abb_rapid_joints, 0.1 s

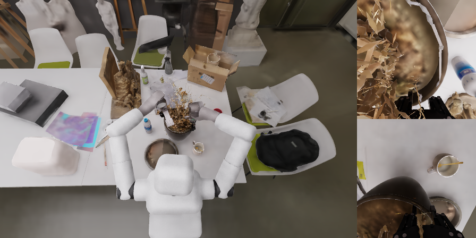R joints 128 22 -134 -88 -128 -32 -66, 435 -122 243, 0 4 -100, -99 -16 -1, 28. L joints -115 11 127 -61 -23 -29 -65, 543 58 235, 13 -8 -99, -35 93 -12, 29. Camera -113 -5 1343, 49 -2 -87, -2 -100 1
T_ROB_R: MoveAbsJ [128.2,21.9,-133.5,-87.9,-128.5,-31.7,-66.2], vmax, fine, tool0;
T_ROB_R: g_MoveTo 28.0;
T_ROB_L: MoveAbsJ [-114.9,10.7,126.5,-61.4,-23.3,-29.1,-65.0], vmax, fine, tool0;
T_ROB_L: g_MoveTo 29.4;

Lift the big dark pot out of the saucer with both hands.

T_ROB_R: MoveAbsJ [126.8,21.8,-133.8,-84.7,-128.5,-29.7,-67.6], vmax, fine, tool0;
T_ROB_R: g_MoveTo 0.0;
T_ROB_L: MoveAbsJ [-111.6,5.5,125.3,-51.2,-23.9,-33.1,-65.6], vmax, fine, tool0;
T_ROB_L: g_MoveTo 0.0;
